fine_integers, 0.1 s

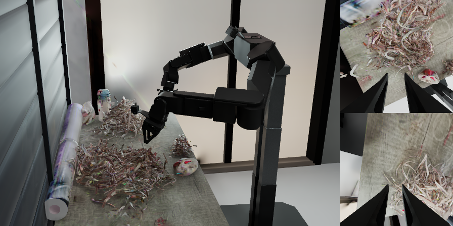R 379 -273 130, 24 22 -94, 90 30 30, 28. L 501 363 227, 34 -16 -93, -39 -92 1, 35. Camera 572 1780 848, -10 -93 -34, -99 11 0
37879,-27349,12977,17443,24767,5015,2849,50072,36338,22672,29420,-6024,5649,3521

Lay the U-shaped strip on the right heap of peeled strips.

39119,-29795,11170,16805,24926,4758,2473,50086,36322,22655,29422,-6031,5650,3641
